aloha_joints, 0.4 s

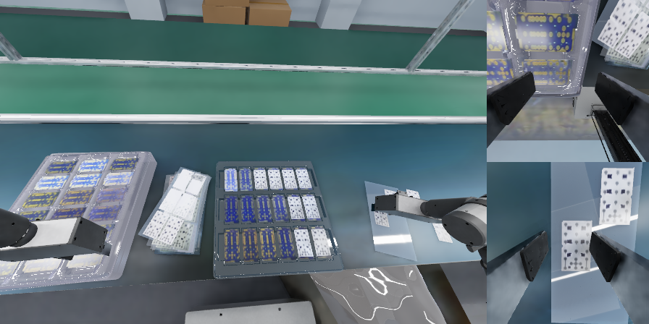R joints 129 -81 65 85 12 -102 -142, 473 -433 37, 33 -9 -94, -28 -96 0, 48. L joints -121 -78 111 -114 -33 136 -40, 376 408 126, -1 -3 -100, 4 -100 3, 71. Camera 284 90 620, 55 -9 -83, -6 -100 7
[-2.112, -1.356, 1.935, -1.997, -0.578, 2.373, -0.698, 0.83, 2.248, -1.412, 1.142, 1.487, 0.202, -1.772, -2.480, 0.56]

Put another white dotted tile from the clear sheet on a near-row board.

[-2.112, -1.356, 1.935, -1.997, -0.578, 2.373, -0.698, 0.81, 2.242, -1.399, 1.173, 1.478, 0.196, -1.762, -2.499, 0.56]
